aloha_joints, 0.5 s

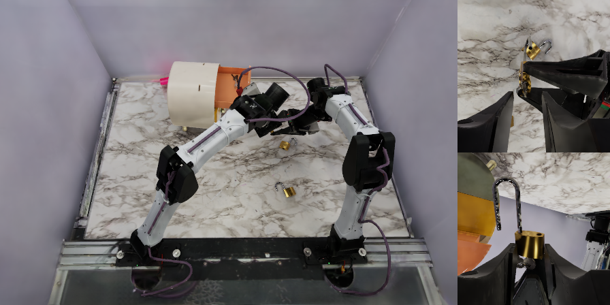R joints 7 115 97 -62 -40 83, 389 -119 157, 4 66 -75, -95 -21 -24, 31. L joints -48 128 131 -58 -15 -72, 377 -100 185, 56 -24 -80, 32 -83 46, 31. Camera -154 49 962, 49 -1 -87, -1 -100 0
[-0.846, 2.228, 2.279, -1.018, -0.260, -1.250, 0.35, 0.122, 2.004, 1.691, -1.086, -0.704, 1.444, 0.34]

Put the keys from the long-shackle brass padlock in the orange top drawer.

[-0.833, 2.212, 2.329, -1.091, -0.261, -1.232, 0.00, 0.122, 2.005, 1.694, -1.091, -0.698, 1.442, 0.00]
